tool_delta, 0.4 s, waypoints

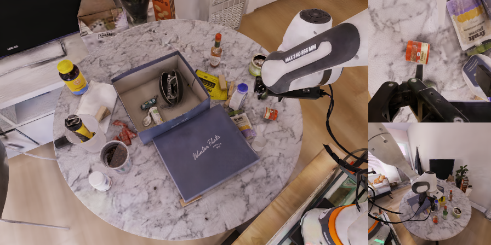R 296 724 459, 1 100 -2, -99 1 13, 68. Camera 884, -1 89 45, 100 1 0

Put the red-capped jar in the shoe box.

R481469528499498512499
